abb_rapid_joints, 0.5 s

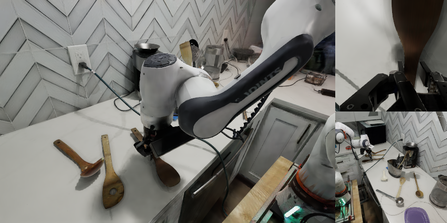R joints 16 2 31 -130 -14 136 60, 385 376 31, 13 -4 -99, 7 100 -3, 25. Camera 59 598 465, 65 -54 -54, -61 -79 5
MoveAbsJ [15.6,1.9,31.4,-130.1,-14.2,135.6,60.2], vmax, fine, tool0;
g_MoveTo 24.6;

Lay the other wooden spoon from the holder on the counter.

MoveAbsJ [15.7,4.6,31.3,-129.4,-16.5,136.9,62.3], vmax, fine, tool0;
g_MoveTo 46.6;
